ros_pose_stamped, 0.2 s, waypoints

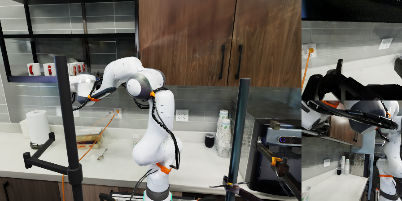R 434 378 566, 85 -42 -31, -38 -91 19, 88. Camera -768 -43 827, 96 10 -26, 10 -99 0
pose: {position: {x: 0.4336, y: 0.3783, z: 0.5659}, orientation: {x: 0.804, y: -0.103, z: 0.555, w: 0.189}}
gripper: {position: 0.0876}

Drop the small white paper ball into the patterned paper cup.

pose: {position: {x: 0.4255, y: 0.3921, z: 0.6575}, orientation: {x: 0.847, y: -0.079, z: 0.513, w: 0.114}}
